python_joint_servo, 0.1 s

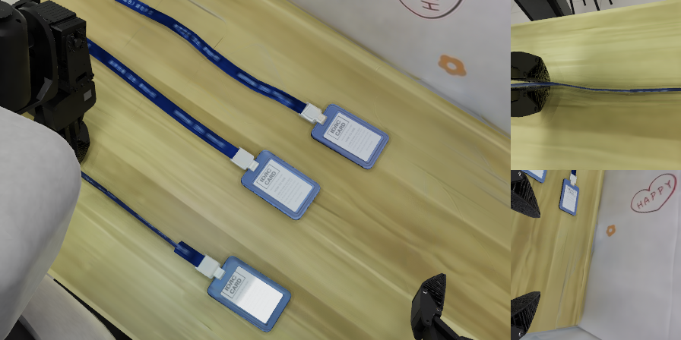R joints 20 -7 -28 -153 18 71 59, 370 -342 215, 77 20 -61, 24 -97 0, 92. L joints -26 56 -60 -119 168 -56 81, 221 221 16, -40 -16 -90, 91 -1 -40, 2. Camera 144 -185 946, 24 18 -95, 59 -81 0
right.servo_j([0.340, -0.127, -0.482, -2.667, 0.319, 1.247, 1.029])
right.gripper.move(0.092)
left.servo_j([-0.461, 0.982, -1.055, -2.077, 2.938, -0.983, 1.407])
left.gripper.move(0.002)

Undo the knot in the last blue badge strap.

left.servo_j([-0.462, 0.978, -1.052, -2.073, 2.939, -0.985, 1.406])
left.gripper.move(0.000)
